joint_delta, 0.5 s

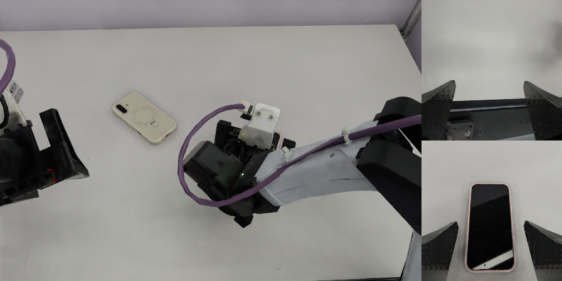R joints 56 107 52 -6 69 58, 321 -101 64, 87 -39 -31, -40 -92 2, 89. L joints -8 50 47 -48 7 -27, 213 240 168, 56 -19 -80, 17 -92 34, 89. Camera -108 24 707, 58 -5 -81, -5 -100 2

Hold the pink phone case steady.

R502531491534501504500
